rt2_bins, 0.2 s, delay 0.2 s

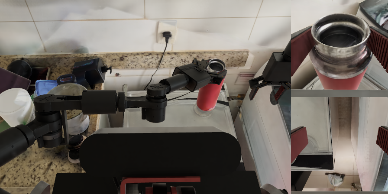R 456 -427 161, 3 3 -100, -2 -100 -3, 86. L 564 -257 224, 63 -67 -39, -74 -67 -3, 66. Camera -152 12 941, 63 1 -78, -1 -100 -2

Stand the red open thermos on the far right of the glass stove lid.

0 128 128 128 128 128 128 0 128 129 119 128 129 127 180
